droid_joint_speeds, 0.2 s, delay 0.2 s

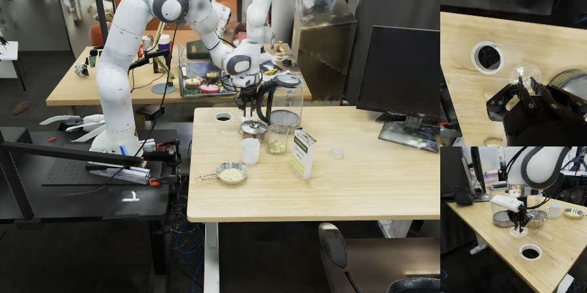R joints 17 25 8 -121 -7 146 114, 525 242 41, 1 0 -100, 100 9 1, 27. Camera 371 -1252 899, 1 82 -57, 100 -2 0

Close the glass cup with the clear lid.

[-0.06, -0.47, -0.05, -0.33, 0.13, -0.14, -0.48, 1.00]
